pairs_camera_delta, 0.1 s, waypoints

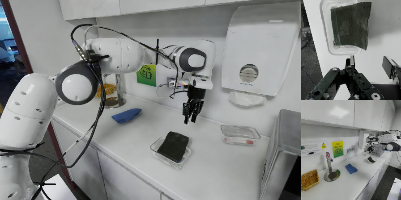R 179 98 731, -13 95 27, 72 -10 69, 53. Camera 578, -4 -91 -42

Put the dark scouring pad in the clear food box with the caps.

position x=+1 y=+3 z=+0 rotation rx=-0.1 ry=-0.1 rz=+0.1 grip=-1
